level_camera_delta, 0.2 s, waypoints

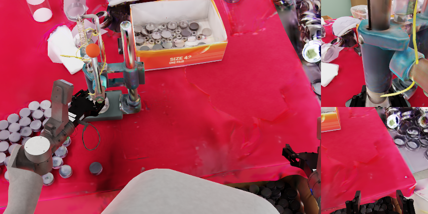R 353 847 424, 9 61 79, 100 -2 -9, 70. L -186 907 633, 46 24 86, 88 -1 -47, 39. Camera 994, 0 84 54, 100 0 0

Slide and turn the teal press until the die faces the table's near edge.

L498498499500500500461
